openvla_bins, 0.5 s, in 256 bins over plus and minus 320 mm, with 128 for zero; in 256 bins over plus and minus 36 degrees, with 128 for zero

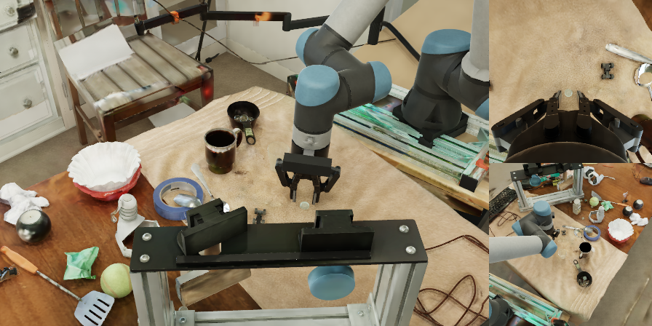R 129 68 1232, -1 75 66, -98 -13 13, 34. Camera 910, 0 -75 -67

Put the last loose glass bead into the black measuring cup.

128 129 129 128 128 128 102
